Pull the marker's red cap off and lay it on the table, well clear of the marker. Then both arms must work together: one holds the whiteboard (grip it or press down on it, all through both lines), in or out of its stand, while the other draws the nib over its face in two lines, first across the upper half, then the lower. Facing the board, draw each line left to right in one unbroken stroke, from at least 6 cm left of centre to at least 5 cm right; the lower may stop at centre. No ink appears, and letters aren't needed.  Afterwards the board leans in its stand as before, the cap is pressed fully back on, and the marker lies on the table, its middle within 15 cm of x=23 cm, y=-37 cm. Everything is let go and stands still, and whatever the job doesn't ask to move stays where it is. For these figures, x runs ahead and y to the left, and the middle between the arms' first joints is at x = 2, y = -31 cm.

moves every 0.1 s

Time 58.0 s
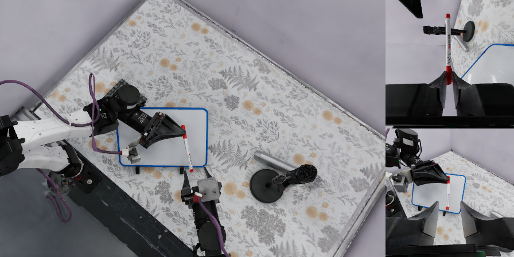C573 R506702282481512597598502519043 L497718308584520449473596493013

R502516484490499499500 L490537473479493529490
R499517493491498499500 L487545466476489536490
R499514496493498499500 L483555466475486541490
R499510497495498500500 L478563469475482545490
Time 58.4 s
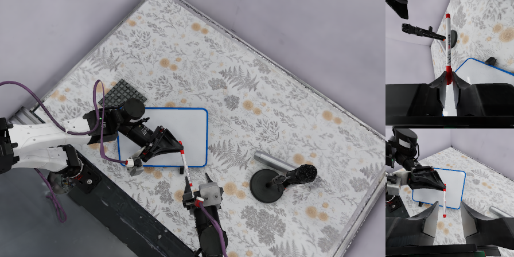C573 R507704278480515597598503519043 L495728297578534448447580473013

R499508497495499500500 L474566471475480547490
R500506498496499500500 L470564472477478548490
R500504499 L469561472479478549490
L467559470481477549490
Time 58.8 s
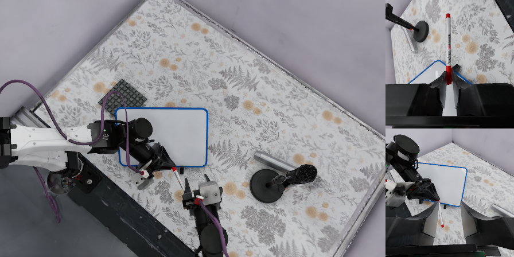C573 R506706278479519596598504520043 L488744287567555450426546451013

L466557469483477549490
L471546473487478541490
R500498500 L477538477490480534490
R501498500 L486530486493484523490
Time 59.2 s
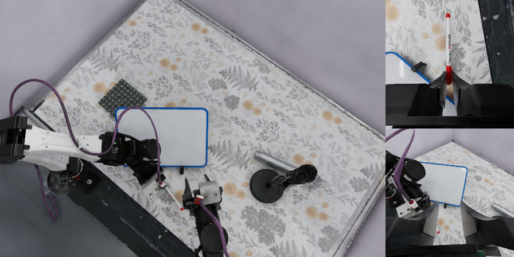C573 R506706278479520596598504521043 L479757278551571452424511437013

R501498500 L492526491495489515490
L496520496497492509490
L498517498499495505490
L499515498499497503490
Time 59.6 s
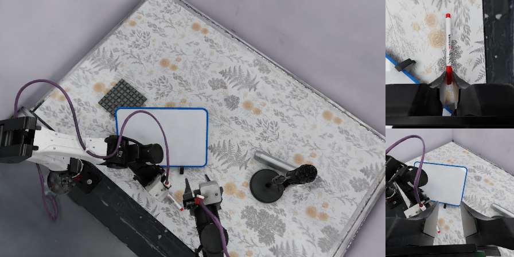C573 R507706278479520596598504520043 L477763277546576454429500430013

L500513498
L500511497
L499509497
L499507497
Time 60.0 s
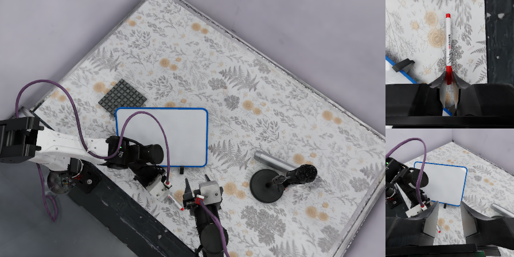C573 R507706278479520596598504520043 L477764277546575454429500429013

L499507498
L499507498500500502522
L499507497500500502522
L498507498500500502520
